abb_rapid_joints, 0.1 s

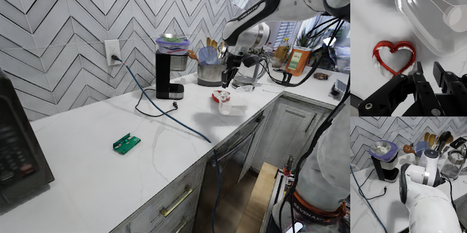R joints -1 1 -39 -120 9 128 -40, 451 -361 119, 12 -1 -99, 10 100 1, 23. Camera 150 513 458, 49 -69 -53, -80 -60 5
MoveAbsJ [-1.4,1.5,-39.3,-120.1,8.7,128.2,-40.3], vmax, fine, tool0;
g_MoveTo 23.4;

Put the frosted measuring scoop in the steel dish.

MoveAbsJ [-1.5,-8.7,-40.5,-130.5,9.1,133.7,-55.5], vmax, fine, tool0;
g_MoveTo 23.8;
